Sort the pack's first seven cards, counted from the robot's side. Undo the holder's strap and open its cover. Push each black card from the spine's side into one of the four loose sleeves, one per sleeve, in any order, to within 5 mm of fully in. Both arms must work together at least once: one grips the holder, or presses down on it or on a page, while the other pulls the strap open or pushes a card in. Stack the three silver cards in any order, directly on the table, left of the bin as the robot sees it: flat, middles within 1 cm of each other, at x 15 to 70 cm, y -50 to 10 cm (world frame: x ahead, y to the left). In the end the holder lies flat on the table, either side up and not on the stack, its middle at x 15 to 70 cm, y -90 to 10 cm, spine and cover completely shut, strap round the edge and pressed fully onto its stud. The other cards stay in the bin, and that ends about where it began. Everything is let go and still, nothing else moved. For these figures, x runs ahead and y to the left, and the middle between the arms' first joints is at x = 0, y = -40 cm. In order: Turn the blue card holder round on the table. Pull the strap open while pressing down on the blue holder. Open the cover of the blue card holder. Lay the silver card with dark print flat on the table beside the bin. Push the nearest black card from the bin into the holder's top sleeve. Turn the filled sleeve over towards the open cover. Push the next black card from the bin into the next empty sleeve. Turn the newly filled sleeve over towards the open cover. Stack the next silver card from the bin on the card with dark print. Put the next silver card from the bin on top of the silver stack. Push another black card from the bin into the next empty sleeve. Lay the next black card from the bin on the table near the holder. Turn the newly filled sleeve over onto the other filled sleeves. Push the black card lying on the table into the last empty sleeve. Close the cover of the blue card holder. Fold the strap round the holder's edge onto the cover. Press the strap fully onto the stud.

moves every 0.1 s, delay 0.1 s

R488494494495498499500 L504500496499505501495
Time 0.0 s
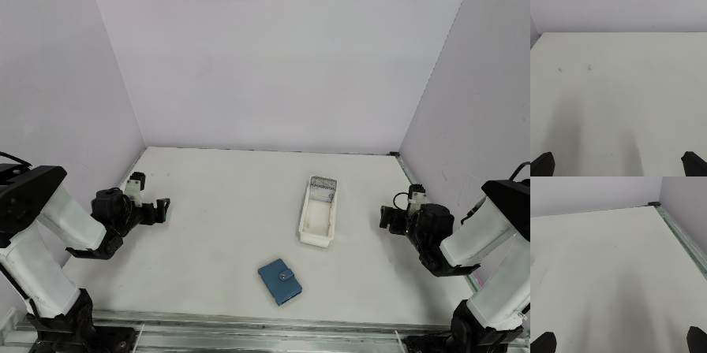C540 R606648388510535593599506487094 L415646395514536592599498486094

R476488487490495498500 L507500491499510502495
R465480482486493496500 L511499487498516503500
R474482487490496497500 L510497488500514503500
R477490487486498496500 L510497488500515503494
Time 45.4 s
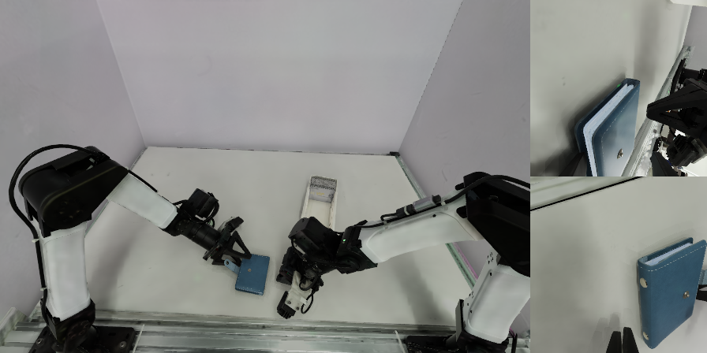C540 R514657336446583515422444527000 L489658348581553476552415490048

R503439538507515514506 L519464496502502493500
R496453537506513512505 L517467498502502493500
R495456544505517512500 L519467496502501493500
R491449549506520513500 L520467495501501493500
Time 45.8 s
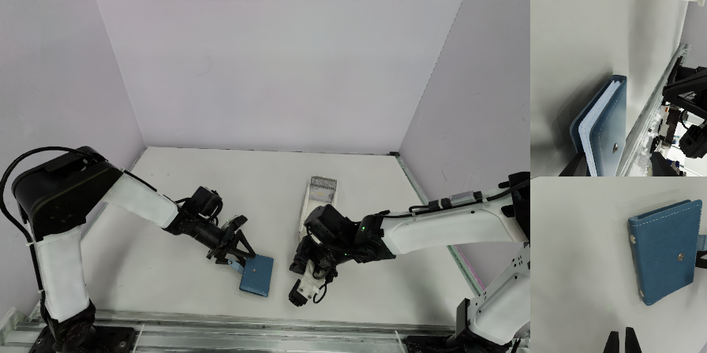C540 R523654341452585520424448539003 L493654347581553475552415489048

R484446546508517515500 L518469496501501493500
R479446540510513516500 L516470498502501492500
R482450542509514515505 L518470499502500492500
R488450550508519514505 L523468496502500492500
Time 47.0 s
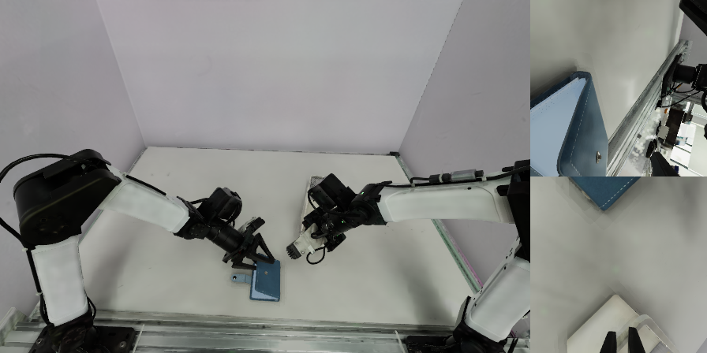C540 R532648363469589534445454570009 L506649341579556476555417486048

R494455556510520511500 L530493494502500501500
R497456557510522510500 L529501493501499504500
R493456552510519511500 L524500496
R496457557510521510505 L513483498499499498496
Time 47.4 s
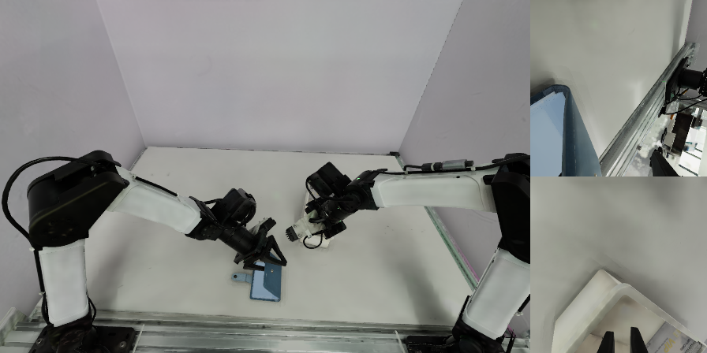C540 R536646374479591537459458581010 L514651338575562477560422482048

R500458557510522509505 L500467502498499494500
R496458552511519510500 L498464504498499492500
R496459552512518510500 L485463508499500491500
R497460548511518509500 L474468509499501490500
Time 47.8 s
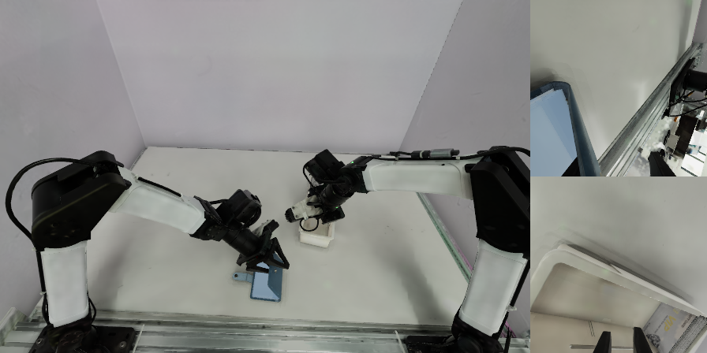C540 R540646381488592538471460587014 L512649339575562479560422484045

R497459552511519509500 L461475508498502491500
R494460548512515509500 L468481502498503492500
R497461547512515509505 L469482499498505491492
R498462547512516508505 L469481498499506490492
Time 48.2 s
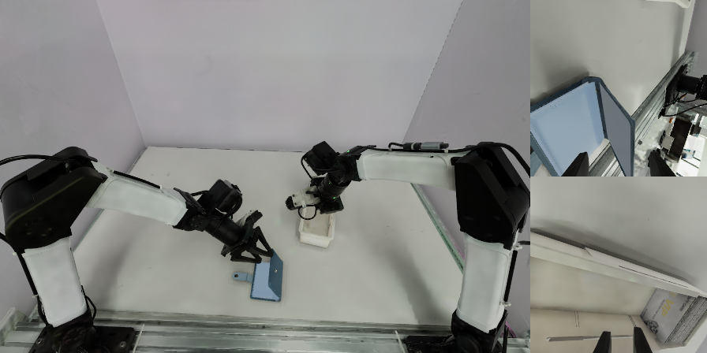C540 R543645388495593537482463591015 L501647344576561481560421487042

R498461553512518508500 L461481499499506490495
R497461549513515508500 L468481500499505490500
R499465547513516508500 L468481499500506490500
R501467546513516507500 L467483496499507490500
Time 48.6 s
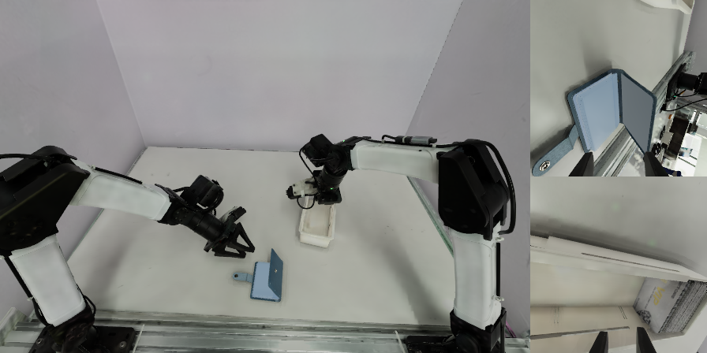C540 R546645395503594535494465593018 L490646347578560481559420488037

R501468552513518507500 L460485498499506490500
R499468548513515507500 L468485498499505490500
R501469548513516507505 L470490496499506489494
R502470547513516506505 L470495495499507489494
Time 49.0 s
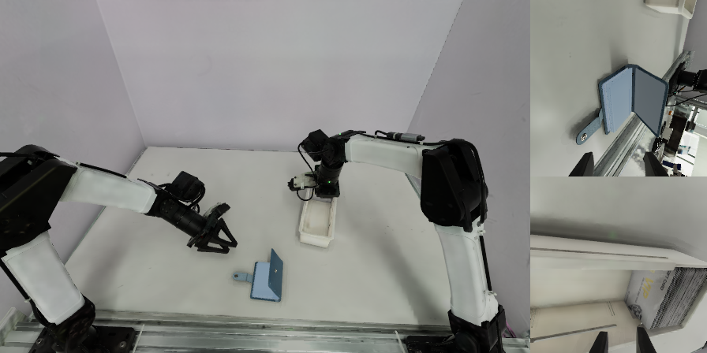C540 R550646403510594532507467594021 L478646351579558480557419488034

R502470550513517506500 L466499497499506489500
R501471546513515506500 L471500498498505490500
R499470536513511506500 L476501494497505490500
R496468528514507506500 L482499492498506489500
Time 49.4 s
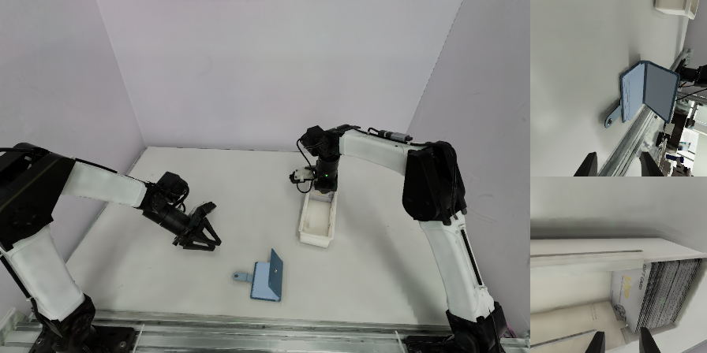C540 R553648409516594529517468593023 L467650352579557478555418487032

R492465526515504507500 L484495496498505489500
R490464528516503508500 L487493498499503489500
R488464530517502508500 L491491500500503489500
R488464530517502508500 L495488502501502489500
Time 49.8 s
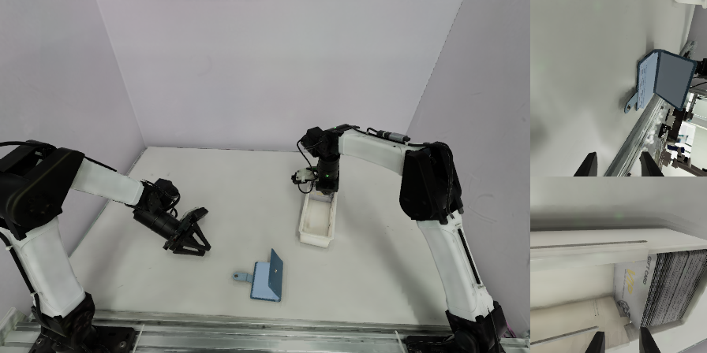C540 R553647408517594528518469593023 L462653352580556476554417487032

R488466529516502508500 L497487503500502489500
R490472524514502507500 L498487503500501490500
R493479517511501506500 L498487504500500490500
R496484512508501504500 L497487504500500490500
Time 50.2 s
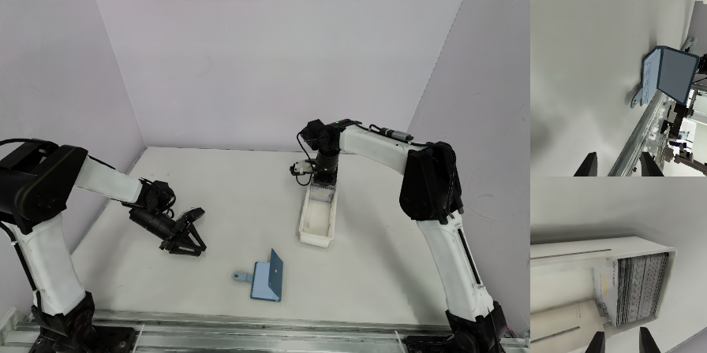C540 R551642414514592537521461590023 L459654352580555475553416486032

R498487507505500503500 L499487504500500490500
R500491503503500502500 L502486503500499490500
R500497500 L505485502500499490500
R500502498 L506485502499499491500
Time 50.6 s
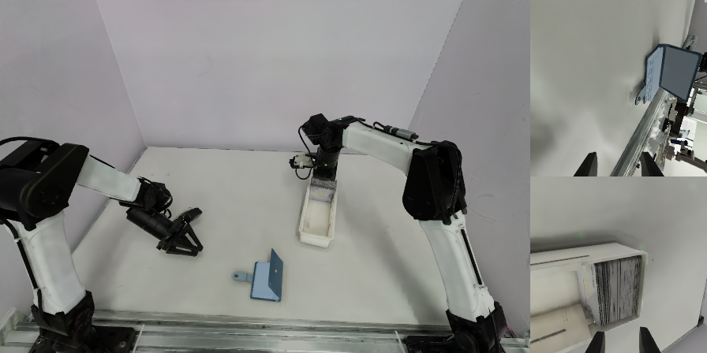C540 R550638416511590543523456587023 L457654353580554474552416485032

R500506496 L506485502499499491500
R501508495497499499500 L506485502499499491500
R501507496497499499500 L506486503499498491500
R500504497 L505488503500498493500
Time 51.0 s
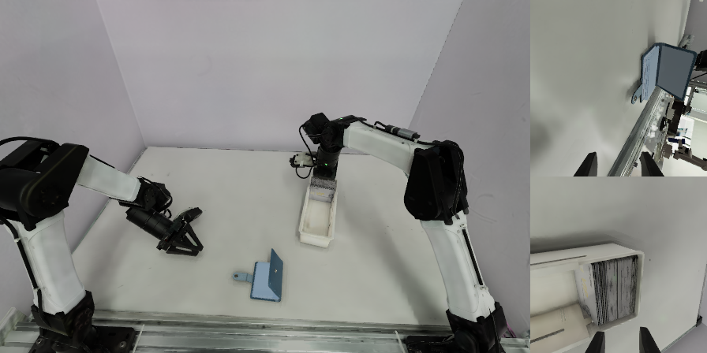C540 R550638416511590542523456587023 L458653353582551474549414486032

R500504497 L504491503500499495500
R500503497 L503494502500499497500
R500503497 L502496502
R500503498 L501498502
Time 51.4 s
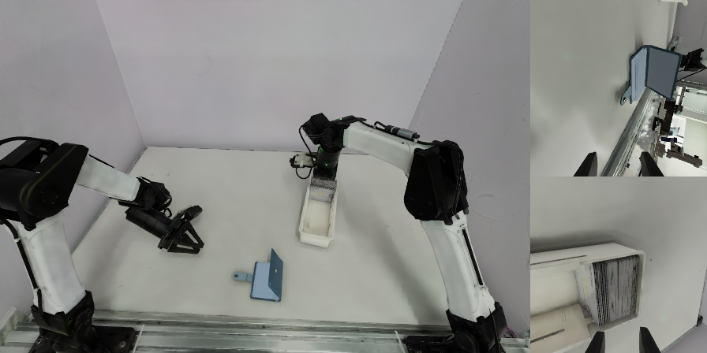C540 R550638416511590542523456587023 L459651353585547474545412487032

R500503498
R500503498
R500502499
R500502499
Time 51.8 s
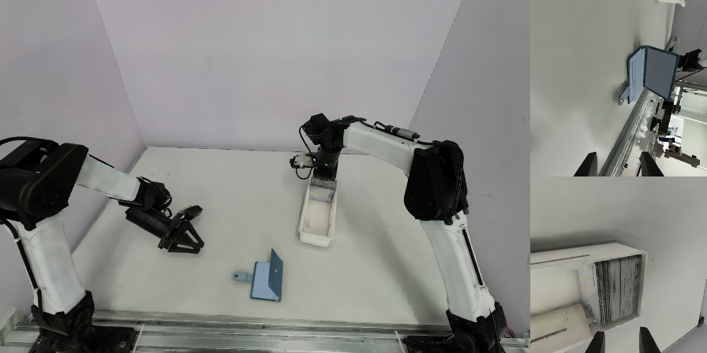C540 R550638416511590541523457587023 L459651353585547474545412488032

hold
hold
hold
hold
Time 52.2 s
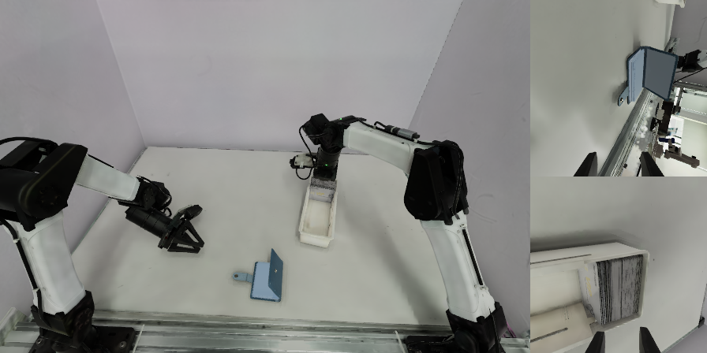C540 R550639415511590541523457588023 L459650354585547475545412488033

hold
L512501493501498501508
L526501486501495501508
L533502480500493501506
L540503477499491501510
L540505485499488501510
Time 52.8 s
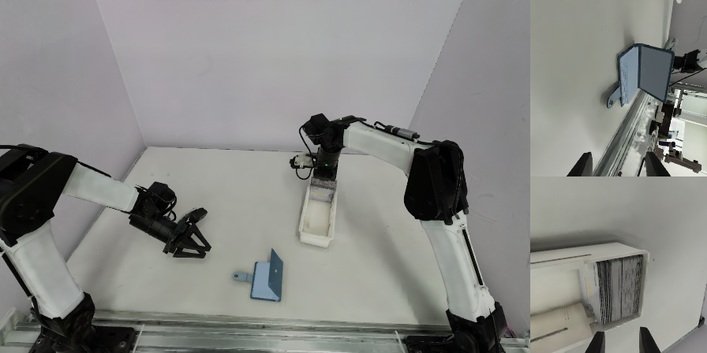C540 R550639415511590541523457588023 L467649346585547477545411488042

L539506489500486501507
L539504493501486501507
L536503499502486501507
L531502502502486500505
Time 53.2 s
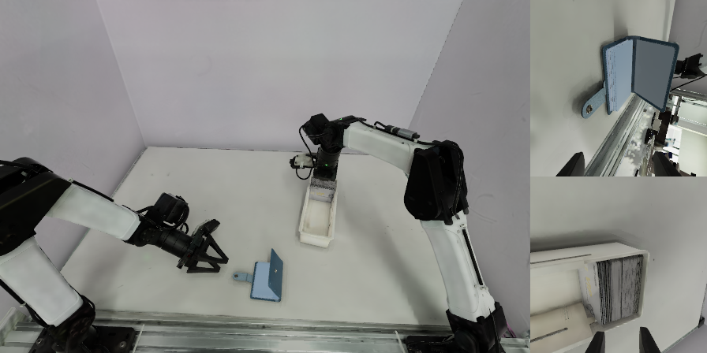C540 R550639415511590541523457588023 L478650339586547482547412493055

L521503505502488500500
L517506505501490501500
L514509506501492501500
L514511503501494502500
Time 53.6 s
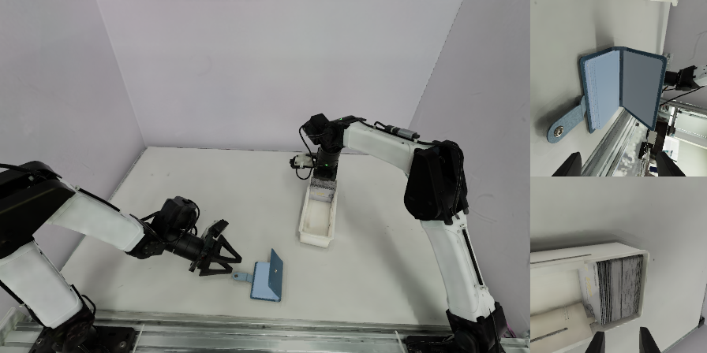C540 R550639415511590541523457588023 L485648339588546488546411495055

L509512503501496502500
L508511504501496502500
L508509505502497501500
L510509504502497501500
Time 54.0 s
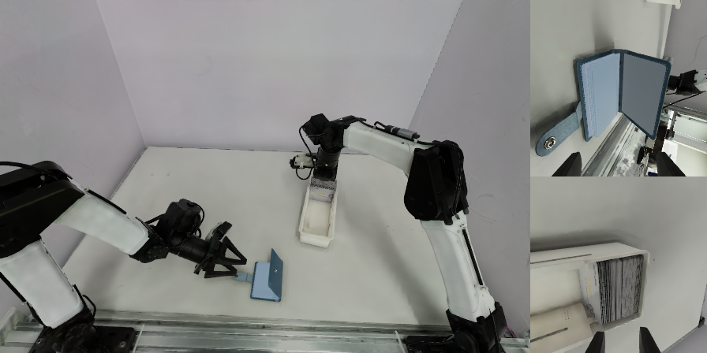C540 R550639415511591541523457588023 L487651339587547489547412497055

L512508503503498501500
L513507504503498501500
L511506506503498501500
L508506506503497501500
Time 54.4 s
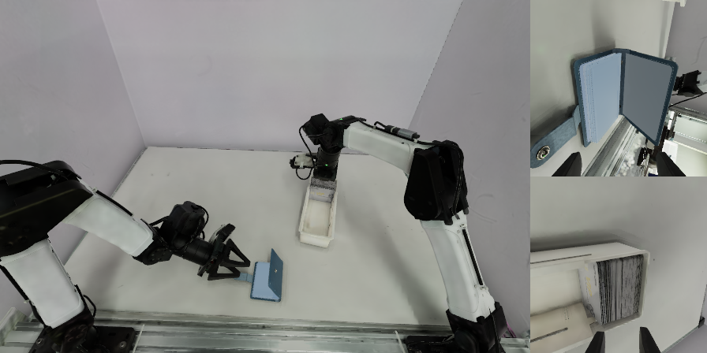C540 R550639415511591541523457588023 L490651338587547488547412497055

L505505506503497501500
L504506505503497501500
L503506504503498501500
L503506504503498500500
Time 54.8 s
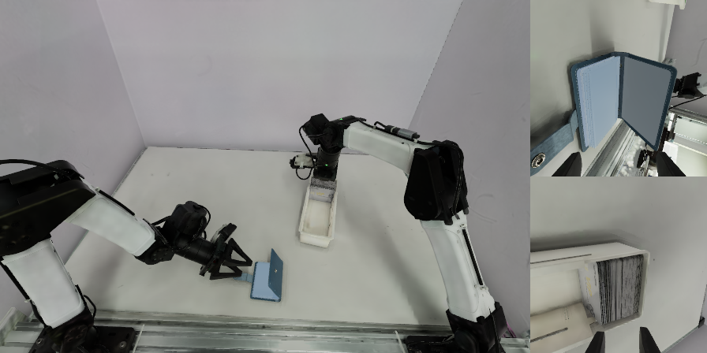C540 R550639415511591541523457588023 L490651339587548490548412497055

L502505503
L501503503
hold
hold
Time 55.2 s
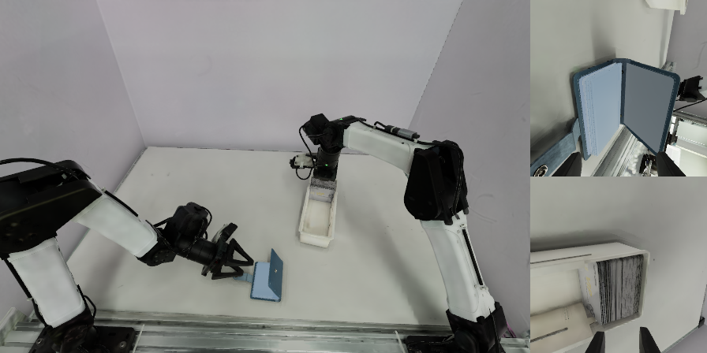C540 R550639415511591541523457588023 L491652340588547492547412495055

L499502498
L499502497
L498503497
L498502498
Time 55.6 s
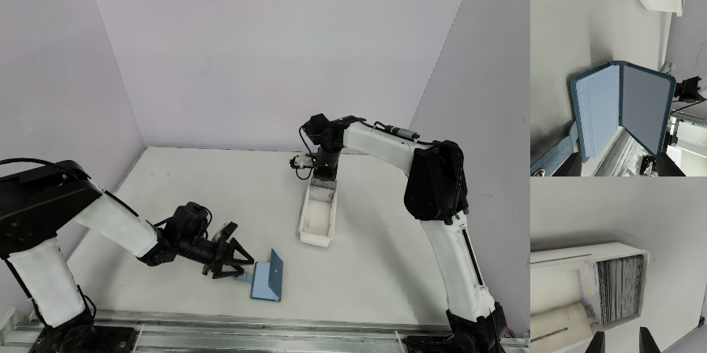C540 R550639415511591541523457588023 L491652340588547492547412495055

L498502498
L498502498
L498502498
L498502498
L498502498
L499502499
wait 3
L509502497
L518503495499502501500
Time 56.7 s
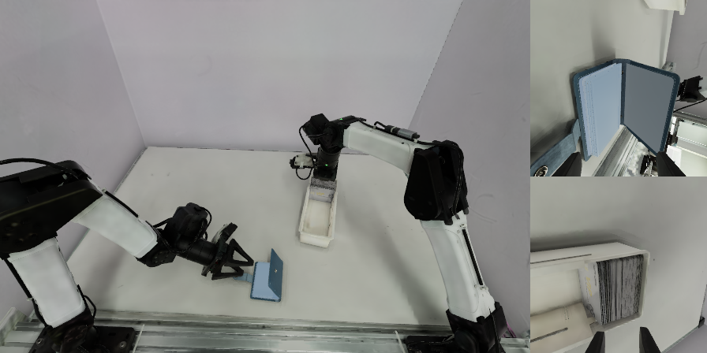C540 R550639415511591541523457588023 L491653339587548492548412496055

L518502496
L524497501
L524494507503498498500
L524496506503498498500
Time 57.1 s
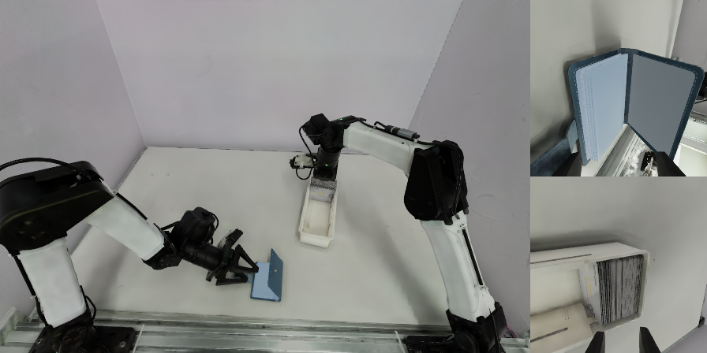C540 R550639415511591541523457588023 L496656336586550488550414497055

L523495507503498497500
L520494508504498497500
L519493509504498497500
L518494508504498497500
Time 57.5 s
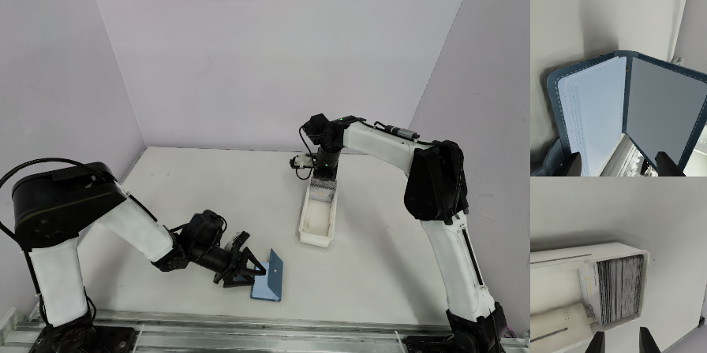C540 R550639415511591541523457588023 L500657336586550488550414497055

L516495507503498497500
L515496507503498497500
L512498506503499498500
L510499506503499498500
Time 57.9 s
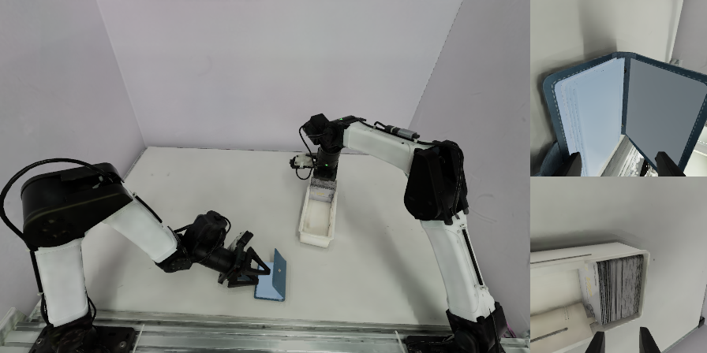C540 R550639415511591541523457588023 L502657336587549489549413497055

L508499506
L507499505
L506499505
L505499505
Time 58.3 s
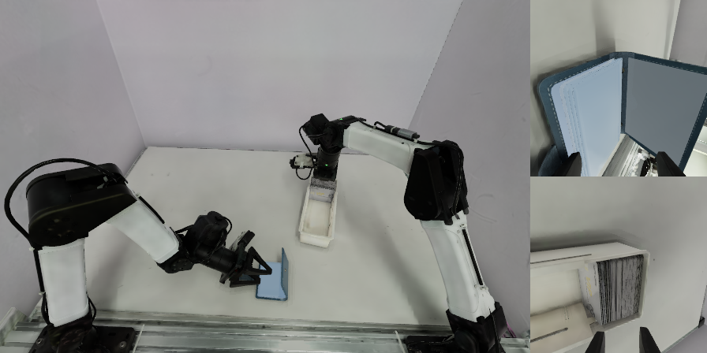C540 R550639415511591541523457588023 L503657336587548489548412496055

L505499504
L503499503
L502499502
L501499502
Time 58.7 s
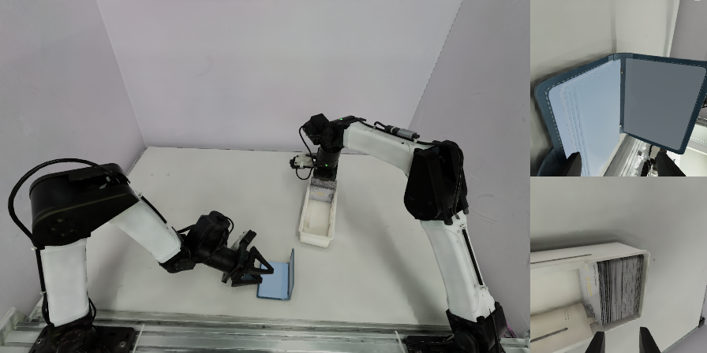C540 R550639415511591541523458588023 L504657337587548490548412495055

L501498501
hold
hold
hold
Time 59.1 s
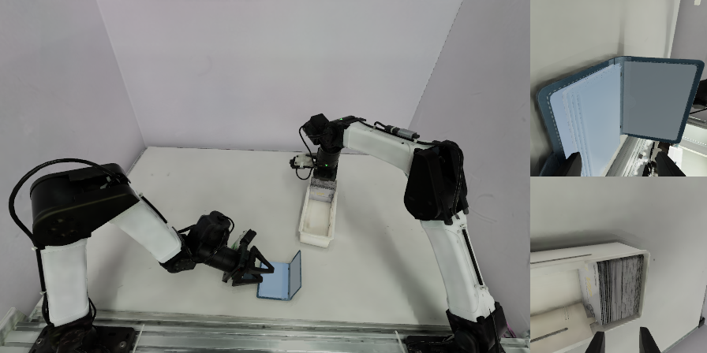C540 R550639415511591541523458588023 L504657337587548491548412495055

hold
L498495502500499502505
L497491504500498504505
L499486503500498509511
L501482502501499513508
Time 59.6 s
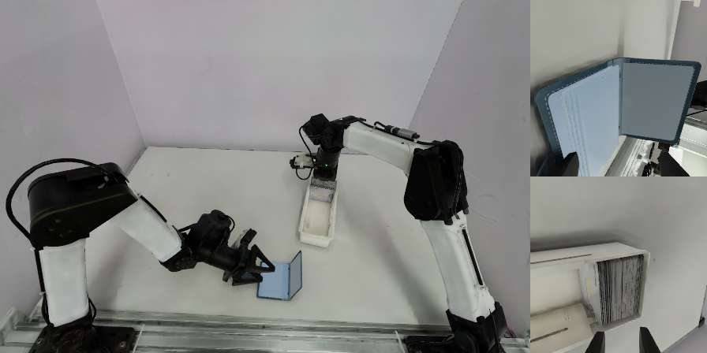C540 R550639415511591541523458588023 L504655339585552492552415497064

L511482500502500516516
L517487496503501519511
L509499494501501517507
L505509493500500519507
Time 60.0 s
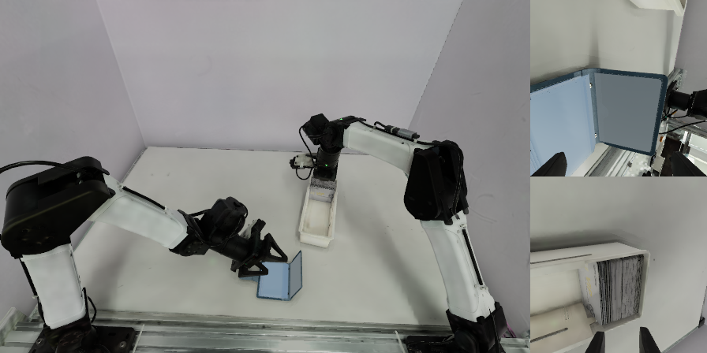C540 R550639415511591541523458588023 L512648339580560493559420493077

L500516495500499519507
L504516497500500518505
L504513496501501514500
L499516496500501512500
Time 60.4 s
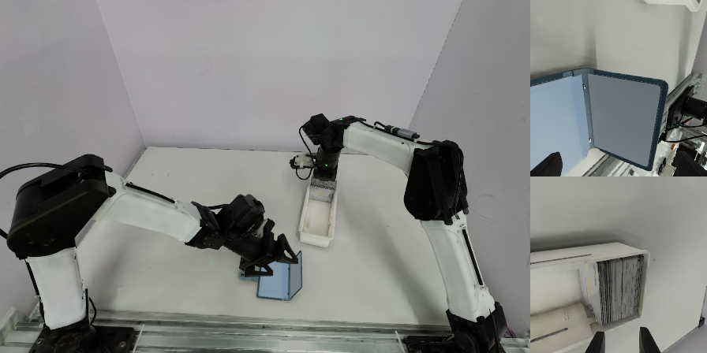C540 R550639415511591541523458588023 L516649338571570494570429494083

L495517497500500511500
L496517498500501510500
L497513498501501508500
L498511498501501506500
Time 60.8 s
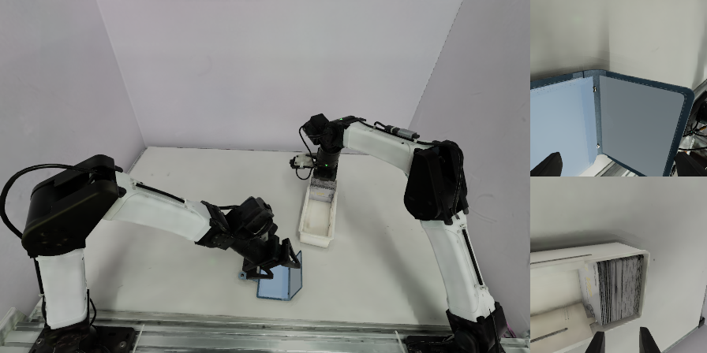C540 R550639415511591541523457588023 L515654338565576494576435495083

L497511498501501505500
L498510499501502504500
L497510499501502504500
L495510498500502504500
